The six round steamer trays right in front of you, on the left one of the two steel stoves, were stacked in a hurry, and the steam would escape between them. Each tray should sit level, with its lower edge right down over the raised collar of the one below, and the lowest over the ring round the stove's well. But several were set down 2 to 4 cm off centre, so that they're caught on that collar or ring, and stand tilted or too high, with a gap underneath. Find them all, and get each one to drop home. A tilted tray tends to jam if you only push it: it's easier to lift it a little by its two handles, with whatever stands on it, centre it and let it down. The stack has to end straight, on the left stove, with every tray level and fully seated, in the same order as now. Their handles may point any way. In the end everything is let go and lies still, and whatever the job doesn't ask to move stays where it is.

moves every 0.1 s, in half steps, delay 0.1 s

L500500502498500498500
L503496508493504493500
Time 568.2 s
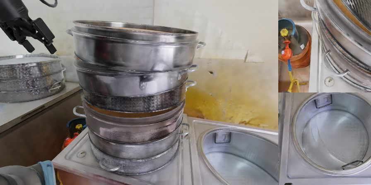C523 R620517317512588546597500475087 L421517372512588547597501474088

L505492518487508485500
L506484530480512476500
L507480538475512466500
L504472546475512460500
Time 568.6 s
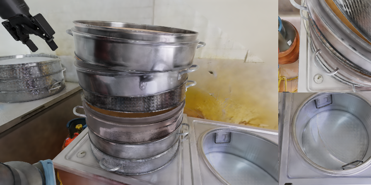C523 R620517317512588546597500475087 L423515376523590537595488470088

L502466552474512454500
L495460561476510450500
L490456567475506446500
L480454572477502446500
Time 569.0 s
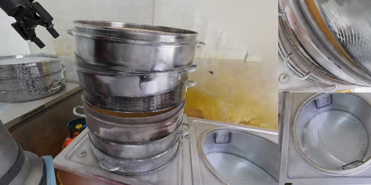C523 R620517317512588546597500475087 L423509385551583520584456468088

L474454574481500445500
L468458575486496449500
L464464571488494455500
L465470563489492465500
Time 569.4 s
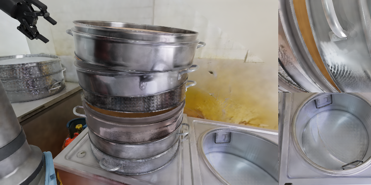C523 R620517317512588546597500475087 L417500400578561512562425476088

L470478549492494473500
L481486532497494482500
L489494515499498492500
L496498504
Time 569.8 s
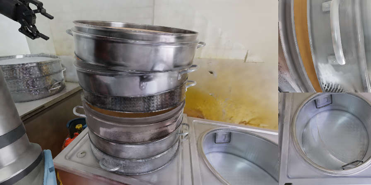C523 R620517317512588546597500475087 L413497406585551512552417481088

hold
hold
hold
L503494532495494488500
L506482590487484465500
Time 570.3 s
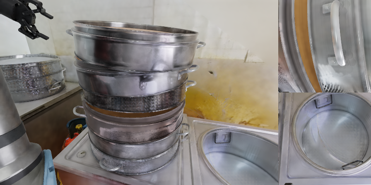C523 R620517317512588546597500475087 L413497407586550513552416481088

L504480616484480455500
L501488578490486471500
L498498524497496492500
hold
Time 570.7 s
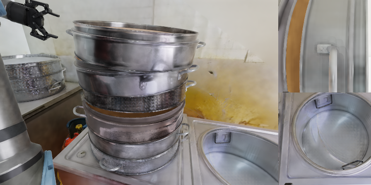C523 R620517317512588546597500475087 L413495422593533518535407492088

hold
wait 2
R497498506500500502500
R486492527505502508500
R473484560509504517500
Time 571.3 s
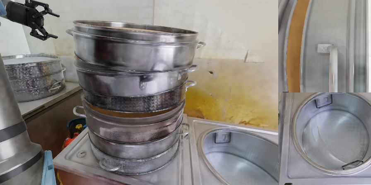C523 R619517318511588546597502474087 L413495422593533518535407492088

R458474594514506525500
R448468621517506533500
R438462644521506538500
R433458660522506546500
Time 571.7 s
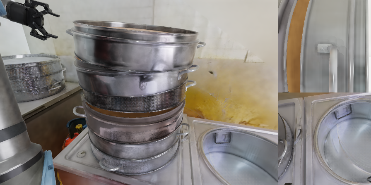C523 R610512338496583555593523472087 L413495422593534518535407492088

R428456673522504550500
R429458679522502552500
R431462680523498554500
R436468672523496554500
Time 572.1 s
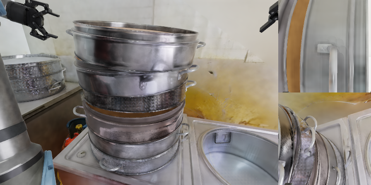C523 R598505366475571565582551476087 L413495422593534518535407492088

R443476659521492554500
R450488643518488551500
R458498626516486547500
R465508605514484543500
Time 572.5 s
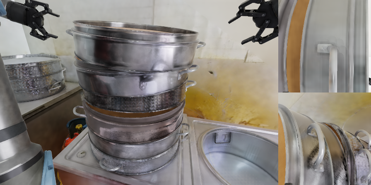C523 R587501398448547571558581490087 L413495422593534518535407492088

R471518583511484537500
R479526564509482531500
R484530546508484525500
R491530533506484522500
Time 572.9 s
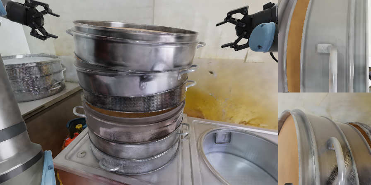C523 R582504409433531568542591499087 L413495422593534518535407492088

R494524521505488516500
R497516512503492510500
R498506504
hold
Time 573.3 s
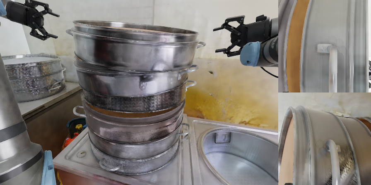C523 R581508413426523563533594505087 L413495422593534518535407492088

hold
hold
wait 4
R493504507500500500460 L512504503500500500460
R483508515500500500460 L522508504500500500460
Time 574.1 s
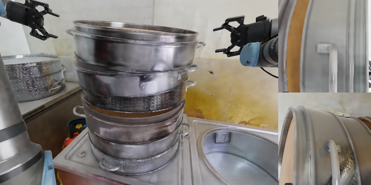C523 R581508413426523563533594505086 L413495422592534518536407491086

R476510522500500500460 L533512505500500498460
R474510522500500500473 L533512505500500498475
R483506513500500500488 L522510504500500500491
R483506513 L522508504
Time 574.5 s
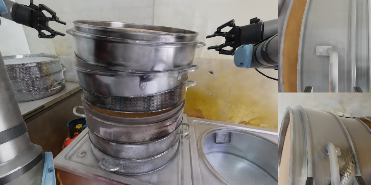C523 R577510417426523563533594505045 L418496423593533518535407491045

R481506516 L524510504
R474508520 L533512505
R474508520 L533512505
R483506513 L522508504
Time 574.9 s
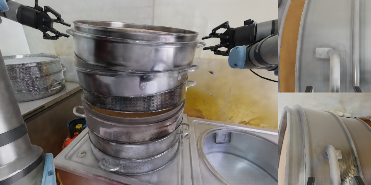C523 R573511420426523563533594505043 L423498424592534518536407491044

R493502507500500500491 L512504503498500498491
R498500502500500500491 L502502500498500498491
R500500500500500500484 L502502500498500498484
R500500500500500500492 L500502502500500500492
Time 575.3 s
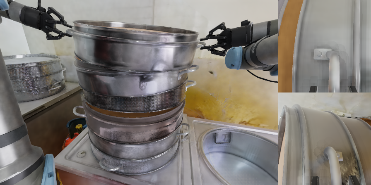C523 R572512421426523563533594505034 L425498424593533518535407491035

R500500500500500500487 L498502502500500500487
R500500500500500500494 L498502500500500500494
R500500498500500500489 L500502500498500500490
R500500498500500500494 L500500500500500500495
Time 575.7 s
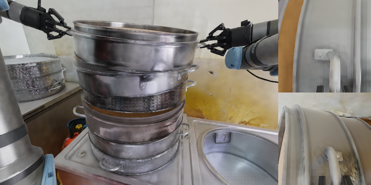C523 R572512421426523563533594505021 L425499424593533518535407491021

R502500498500500500488 L498500500500500500489
R502496498500500500493 L498500500500500500493
R502496498500500500484 L498500500500500500485
R502498500500502500488 L498500500500500500489
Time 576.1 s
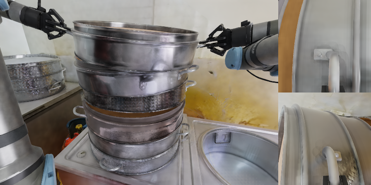C523 R572512420426523563533594504012 L425498424593533518535407492011

R502496500500502498488 L498502500500500500489
R500494500500502498488 L498502500498500498489
R500486500500500496490 L496506500
R498478500500500496490 L494510502498500494490
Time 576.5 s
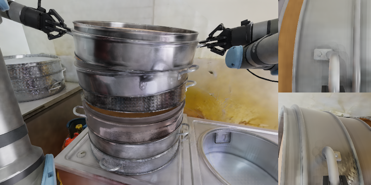C523 R572511420427524564534594503012 L425499424593533517535406492011

R496472500499500492490 L494514502498500494490
R496472500497500492490 L494514502497500492490
R496474500497500492490 L494514502498500494490
R498478500 L496512500498500494490
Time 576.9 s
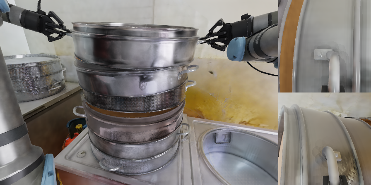C523 R572507420428528563538593502012 L424501425594529517531405493011

R498480500500502496490 L496512500498500494490
R498482500500500496490 L496510500498500494490
R498482500499500494490 L496512500
R498484500 L496510500498502496490
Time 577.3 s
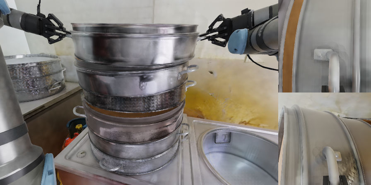C523 R571504420428530563540592502012 L423502425595527517528404494011

R498486500500502496490 L498510500
R498488500 L498510500498502496490
R498492500498500496490 L498508500
R498492500 L498508500
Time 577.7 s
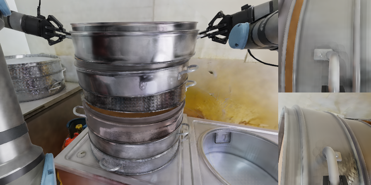C523 R571501420429532563542591501012 L423503425595525516526404495011

R498494500 L498508500500500496490
R500492500500502498490 L498508500
R500492500 L498508500
R500492500 L498508500
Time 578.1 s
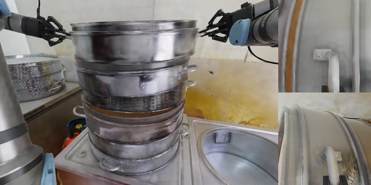C523 R571500420430533563543590500012 L422503425596523517524403494011

R500494500500500498490 L498508500498500498490
R500494500 L498508500
R500494500 L498508500
R500496502 L498506500
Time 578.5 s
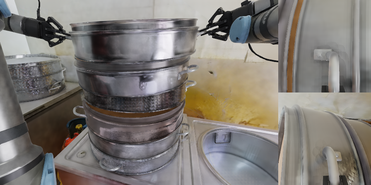C523 R571499420430534563544590500012 L422504425596523517524403495011

R500490500 L498500500
R500486500 L498492500
R500488500 L498492500
R500488500 L498494500
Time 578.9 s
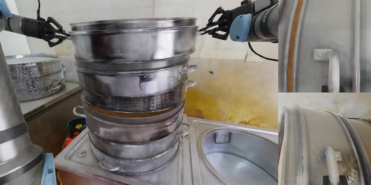C523 R570498420430534563544590500012 L422503425596523516524403496011

R502492500
R502492500
R502494500
R502494500
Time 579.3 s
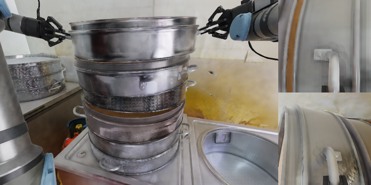C523 R570498420430534563544590500012 L422504425596523516524403496011

R502494500
R502494500
R502496500
R502496500
R502496500
R502496500
R502496500
R502496500
R492496505 L490498505
R485496507 L483498507
R479496510 L477498510
R483500509 L481498508
R491506507 L489504507
R496512504 L494510502
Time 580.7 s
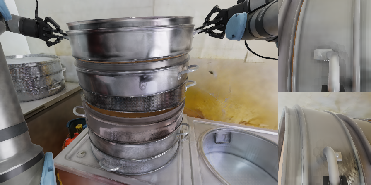C523 R567498422430534563544590500012 L418504427596523516524403496011

R500516502 L498514502
R502518502 L500512500
R502516502 L500510500
R502514502 L502508500
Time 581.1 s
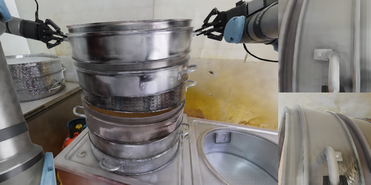C523 R566500422430534563544590500012 L418506427596523516523403496011

R504512502 L502506500
R504512502 L502504500
R504512502 L502504500
R504510502 L502504500
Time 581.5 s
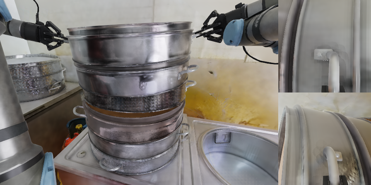C523 R566502422430534563544590500012 L418508427596523516523403496011

R504510502 L502502500
R504508502 L502502500
R502508502
R504508502 L502502500
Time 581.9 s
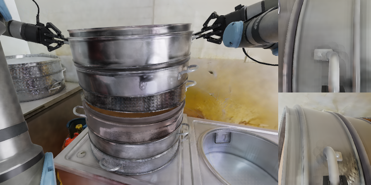C523 R567503422430534563544590500012 L418509427596523516523403496011

R504508502
R504508502 L502502500
R502508502 L502500500
R502508502 L502502500
